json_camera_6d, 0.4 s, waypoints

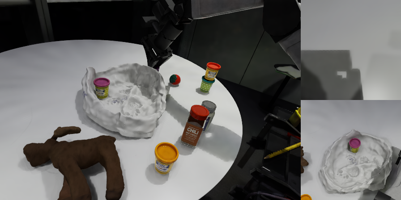R 15 -134 709, -49 40 78, 72 -32 62, 42. Camera 348, 13 -81 -57
{"arm": {"position": [0.015, -0.134, 0.709], "rotation": [-0.496, -0.859, 0.128, 0.717, -0.323, 0.617], "gripper": 0.042}}

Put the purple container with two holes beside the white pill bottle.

{"arm": {"position": [0.053, -0.165, 0.648], "rotation": [-0.517, -0.849, 0.107, 0.694, -0.342, 0.634], "gripper": 0.026}}
